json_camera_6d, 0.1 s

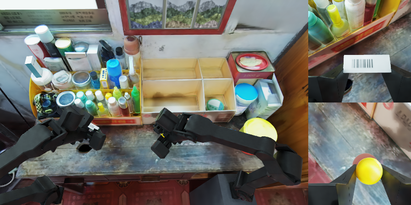R 45 149 760, -33 28 90, 62 -65 43, 30. L -251 113 742, 27 2 96, 87 42 -25, 44. Camera 860, 1 -54 -84
{"right": {"position": [0.045, 0.149, 0.760], "rotation": [-0.709, -0.704, -0.038, 0.624, -0.651, 0.431], "gripper": 0.030}, "left": {"position": [-0.251, 0.113, 0.742], "rotation": [0.408, -0.908, -0.093, 0.874, 0.418, -0.249], "gripper": 0.044}}

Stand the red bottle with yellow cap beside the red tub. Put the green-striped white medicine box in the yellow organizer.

{"right": {"position": [0.044, 0.142, 0.750], "rotation": [-0.743, -0.665, -0.071, 0.573, -0.688, 0.445], "gripper": 0.024}, "left": {"position": [-0.256, 0.111, 0.728], "rotation": [0.444, -0.889, -0.111, 0.848, 0.457, -0.268], "gripper": 0.038}}
